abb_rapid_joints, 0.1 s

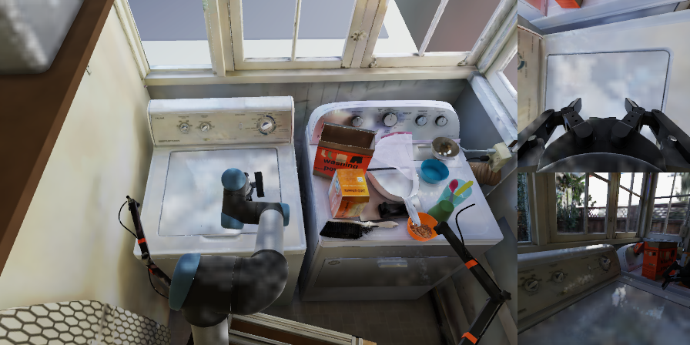R joints -185 -69 108 -151 -97 78, 647 49 97, 36 -16 -92, -93 -12 -35, 85. Camera -60 4 1242, 58 1 -81, 0 -100 -1
MoveAbsJ [-184.8,-69.4,107.9,-150.6,-97.2,78.3], vmax, fine, tool0;
g_MoveTo 84.8;

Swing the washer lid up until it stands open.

MoveAbsJ [-178.7,-72.1,115.6,-151.3,-92.5,87.8], vmax, fine, tool0;
g_MoveTo 85.0;
